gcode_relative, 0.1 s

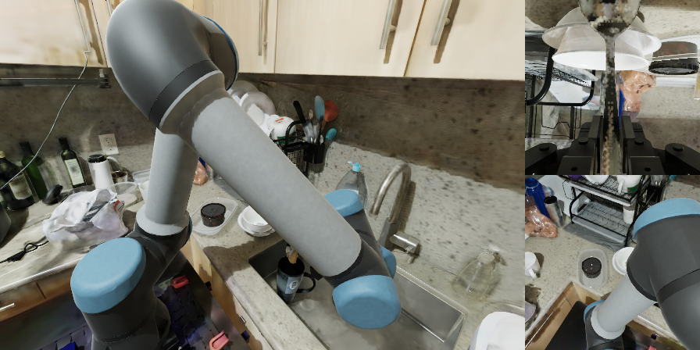R 436 -72 160, 21 92 -32, -98 20 -5, 12. Camera 3 -397 579, 63 66 -42, 73 -68 3

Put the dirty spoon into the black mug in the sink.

G91 G1 X0.4 Y-0.3 Z0.1 A0.0 B0.0 C0.0 S0.0
